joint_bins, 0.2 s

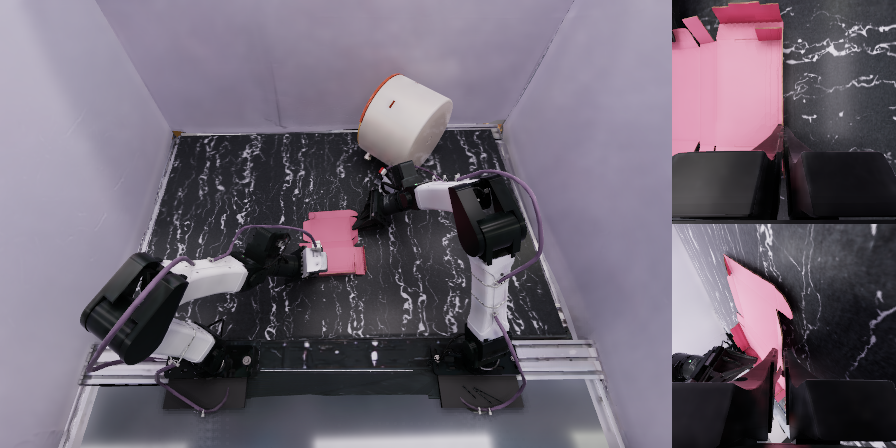R joints 18 123 72 -10 -46 35, 364 -47 21, 10 78 -62, -2 -62 -78, 8. L joints -32 84 27 10 39 43, 210 71 29, 12 -81 -58, -99 -5 -13, 1. Camera -127 16 856, 51 0 -86, -1 -100 0

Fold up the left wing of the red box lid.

129 128 129 128 128 129 21 128 128 128 128 128 128 0
